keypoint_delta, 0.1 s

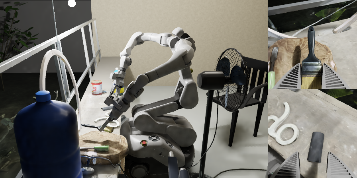R -180 775 1918, -34 91 -26, -62 -1 78, 71. L -192 734 1318, -59 80 12, 25 3 97, 53. Camera 877, 0 34 94, 100 0 0

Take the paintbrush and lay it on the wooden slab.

R504509501493500499498500514 L497505480489500452514504530
